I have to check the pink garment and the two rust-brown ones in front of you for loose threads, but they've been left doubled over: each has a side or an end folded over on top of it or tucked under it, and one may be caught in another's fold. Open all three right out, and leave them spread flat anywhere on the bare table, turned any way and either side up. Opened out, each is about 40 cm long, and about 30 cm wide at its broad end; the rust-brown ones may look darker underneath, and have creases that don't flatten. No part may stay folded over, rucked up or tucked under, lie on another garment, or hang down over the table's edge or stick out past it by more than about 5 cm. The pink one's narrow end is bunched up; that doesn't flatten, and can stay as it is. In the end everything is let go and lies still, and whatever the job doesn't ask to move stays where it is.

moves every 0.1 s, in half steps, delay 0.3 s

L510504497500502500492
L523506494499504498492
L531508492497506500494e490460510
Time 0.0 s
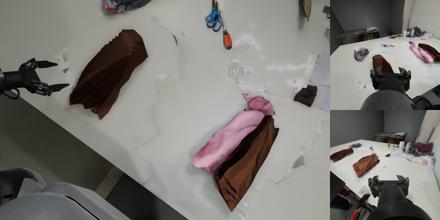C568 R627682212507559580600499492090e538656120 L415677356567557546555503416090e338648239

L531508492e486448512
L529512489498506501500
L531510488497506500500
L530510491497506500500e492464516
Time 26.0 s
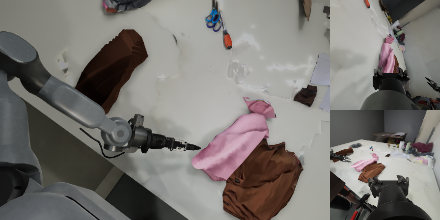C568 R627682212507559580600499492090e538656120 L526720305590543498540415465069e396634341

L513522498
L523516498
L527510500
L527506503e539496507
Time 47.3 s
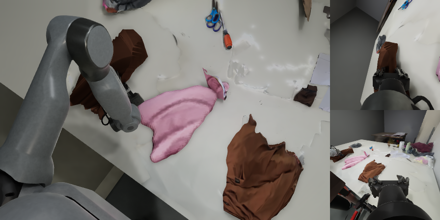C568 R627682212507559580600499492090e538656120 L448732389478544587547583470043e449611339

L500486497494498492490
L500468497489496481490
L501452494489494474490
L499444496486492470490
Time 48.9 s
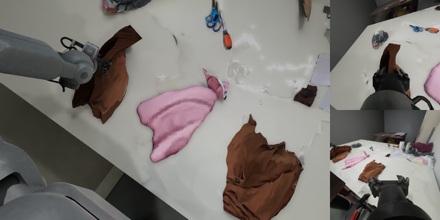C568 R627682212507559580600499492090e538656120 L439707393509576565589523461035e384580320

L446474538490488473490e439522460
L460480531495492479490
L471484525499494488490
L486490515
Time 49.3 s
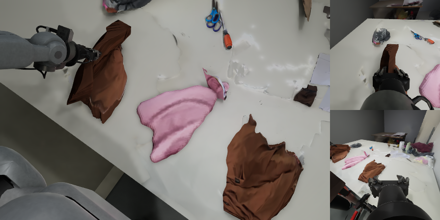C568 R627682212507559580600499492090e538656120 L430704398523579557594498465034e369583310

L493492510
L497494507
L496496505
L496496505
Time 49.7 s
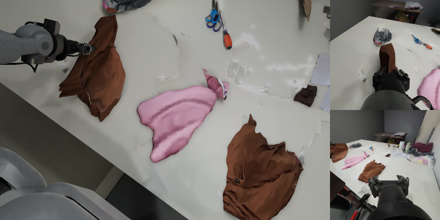C568 R627682212507559580600499492090e538656120 L426702401527578556594490468034e364584307

L496496505
L499496506
L498496504
hold
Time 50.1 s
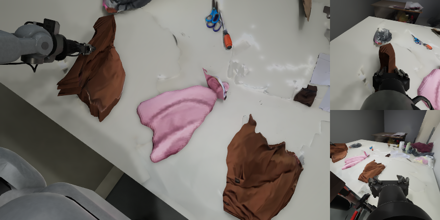C568 R627682212507559580600499492090e538656120 L426702401527578556594490468034e364584307

hold
hold
hold
L491502504498498497490
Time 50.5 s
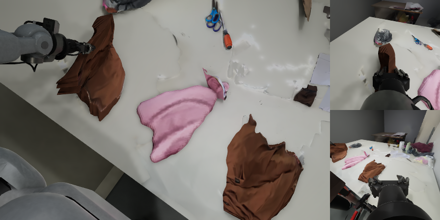C568 R627682212507559580600499492090e538656120 L426701401527578557594490468034e364584307

L481504508496498491490
L461510521492496481490
L440516530487494475490
L428518537486490473490
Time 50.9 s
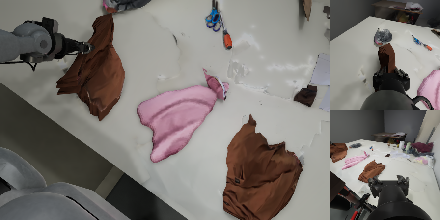C568 R627682212507559580600499492090e538656120 L425701402529578556594488469034e363585307

L425518539488490472490
L425524539489490474490
L423532537488490476490
L428538537489492478490
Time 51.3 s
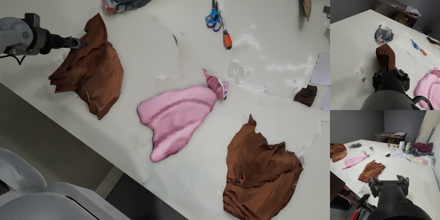C568 R627682212507559580600499492090e538656120 L416704407542576550591467474034e358592306

L432542536491492480490
L437544535489492481490
L441544535491492480490e481622504
L440548533492492481490e474664477
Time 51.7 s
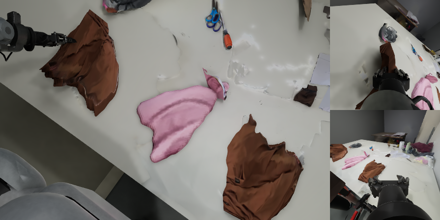C568 R627682212507559580600499492090e538656120 L403710413553571546584449482034e354606308

L441554525497490485490
L473536517493496490490
L473542510489500495490e529514538
L464556511488502494490e550516563
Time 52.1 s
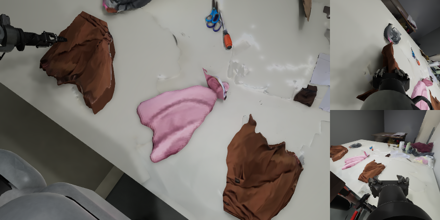C568 R627682212507559580600499492090e538656120 L392717420561565545576436488033e349630307

L457568516487500492490e572522584
L454576518488502496490e590532596
L459566515490504503490e587530588
L465556513491506509490e582526577
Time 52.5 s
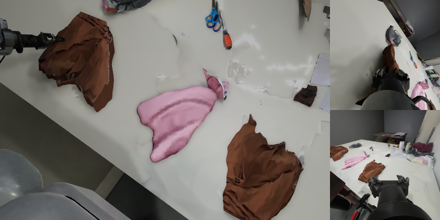C568 R627682212507559580600499492090e538656120 L389721423566560546570430491033e352638311

L475544506492506513466e559516552
L480538497493504515465
L484536487494502512465
L484536482494502512490
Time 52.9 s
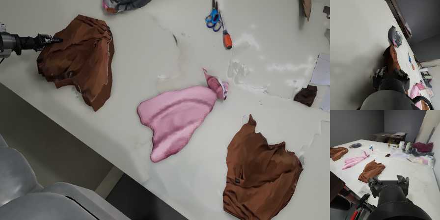C568 R627682212507559580600499492090e538656120 L385726426570556545565424493035e362643321

L484536482494502512490
L484536482494502512490
L484536482493502510490
L484536482493502510490
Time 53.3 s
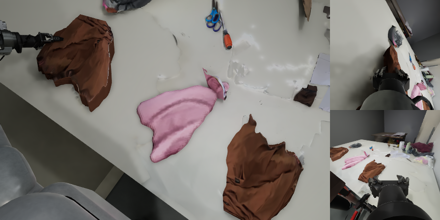C568 R627682212507559580600499492090e538656120 L385726427570556544566425492036e365643324

L484536482494502512490
L484536482494502512490
L484536482493502510490
L484536482493502510490
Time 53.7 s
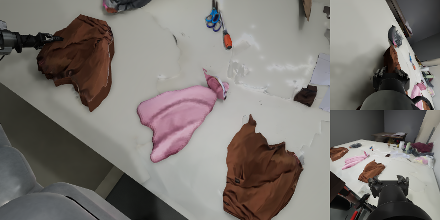C568 R627682212507559580600499492090e538656120 L385726427570556544566425492036e366643324

L483536480493502510490
L483536480493502510490
L483536480493502510490
L483536480493502510490
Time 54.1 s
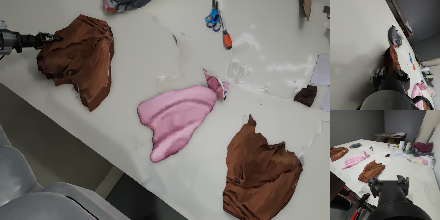C568 R627682212507559580600499492090e538656120 L385726427570557544566425492036e366643324

L484536482493502510490
L484536482494502512490
L483536480494500512490e493500493
L483536480493500510490
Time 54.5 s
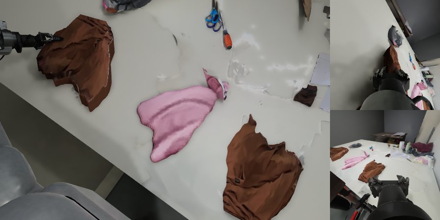C568 R627682212507559580600499492090e538656120 L385726427570556544566425492036e366643324

L486536480493502510490
L484536482493502510490
L483536480493502510490
L483536480493502510490
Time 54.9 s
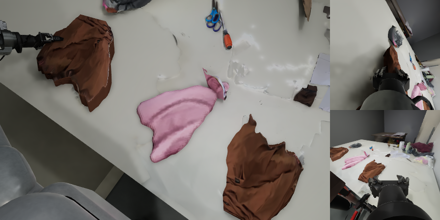C568 R627682212507559580600499492090e538656120 L385726427569557545566425492036e365643324

L483536480493502510490
L483536480493502510490
L483536480493502510490
L483536480493502510490
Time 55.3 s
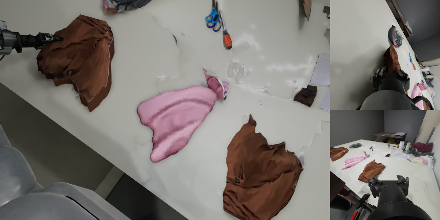C568 R627682212507559580600499492090e538656120 L385726428569557544566425492036e366643324

L483536480493502510490
L483536480493502510490
L485536479493500510490
L483536480493500510490
